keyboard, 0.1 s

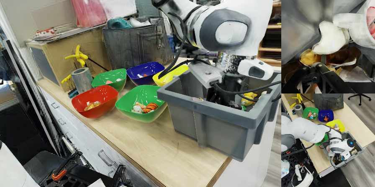R 153 376 434, -28 96 -4, -7 2 100, 65. Camera 425, -10 46 88, 98 21 0

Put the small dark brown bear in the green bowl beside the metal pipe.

> x1
